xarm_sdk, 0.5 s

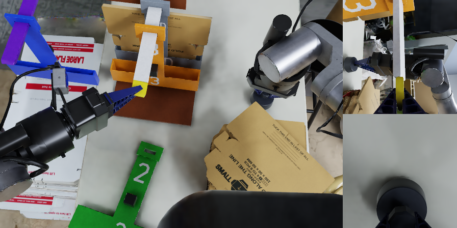R 508 -206 51, 21 -8 -98, -33 -94 0, 27. L 405 114 277, 62 -78 -14, -2 -19 98, 8. Camera 121 38 891, 36 1 -93, 3 -100 0
right.set_servo_cartesian([507.7, -206.2, 51.1, 179.8, -12.7, -19.1])
right.set_gripper_position(221)
left.set_servo_cartesian([404.9, 114.3, 277.4, 98.2, -7.6, 37.4])
left.set_gripper_position(66)

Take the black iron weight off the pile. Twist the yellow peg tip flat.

right.set_servo_cartesian([507.1, -206.2, 45.9, 179.8, -12.7, -19.1])
right.set_gripper_position(0)
left.set_servo_cartesian([404.5, 112.3, 278.2, 90.0, 0.3, 39.5])
left.set_gripper_position(0)
